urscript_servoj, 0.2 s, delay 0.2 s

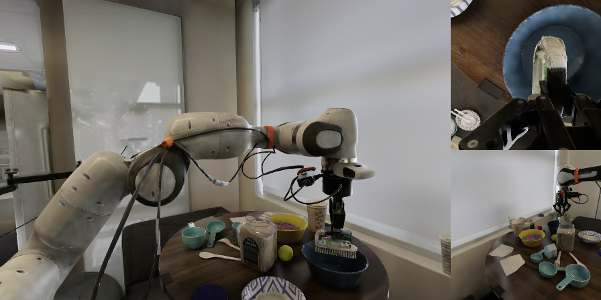R joints -12 37 1 -56 -1 92 38, 712 -149 142, -2 1 -100, 75 67 -1, 20. Camera 171 -552 425, 44 89 -7, 90 -44 -2
servoj([-0.2103, 0.6426, 0.0112, -0.9722, -0.0160, 1.6050, 0.6559])
rq_move(199)

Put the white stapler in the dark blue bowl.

servoj([-0.2033, 0.5840, 0.0075, -1.2442, -0.0162, 1.8399, 0.6637])
rq_move(254)
